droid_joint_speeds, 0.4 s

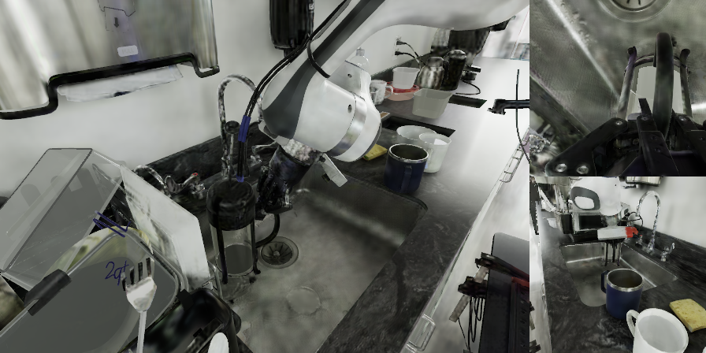R joints 23 24 -9 -122 67 164 -106, 632 139 33, 37 30 -88, -81 57 -15, 14. Camera 310 518 441, 53 -66 -53, -80 -60 -4

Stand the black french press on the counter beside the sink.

[-0.04, -0.29, -0.06, -0.31, 0.03, 0.08, 0.02, 1.00]
